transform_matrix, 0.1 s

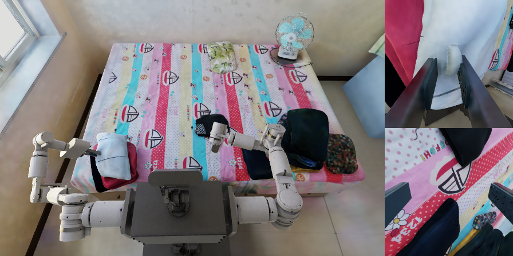R 532 -255 147, 52 -27 -81, 72 -37 59, 90. L 432 539 169, 16 -59 -79, 19 -76 62, 20. Camera -183 -47 1331, 56 -1 -83, -3 -100 -1
right matrix: 0.464 0.716 0.522 0.532 0.886 -0.374 -0.274 -0.255 -0.001 0.590 -0.808 0.147; gripper: 0.090
left matrix: 0.968 0.194 0.158 0.432 0.250 -0.764 -0.595 0.539 0.005 0.615 -0.788 0.169; gripper: 0.020

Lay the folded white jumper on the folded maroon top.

right matrix: 0.757 0.524 0.390 0.507 0.653 -0.605 -0.455 -0.300 -0.003 0.599 -0.800 0.124
left matrix: 0.968 0.194 0.159 0.433 0.251 -0.768 -0.589 0.540 0.008 0.610 -0.792 0.168; gripper: 0.037
